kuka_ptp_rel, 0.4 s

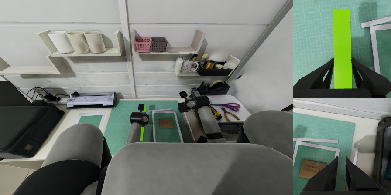R joints 11 20 -1 -129 11 81 -6, 497 -206 86, 49 9 -87, 19 -98 0, 20. L joints 29 0 -16 -128 -10 75 6, 431 94 16, 46 -3 -89, -7 -100 0, 49. Torso joints 691. Base. Camera 64 59 646, 70 -1 -72, 0 -100 1

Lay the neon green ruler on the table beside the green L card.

R: GRIP(19.0)
L: PTP_REL {A1 -0.01, A2 0.00, A3 -0.61, A4 -3.07, A5 0.09, A6 4.52, A7 0.01}
L: GRIP(43.4)
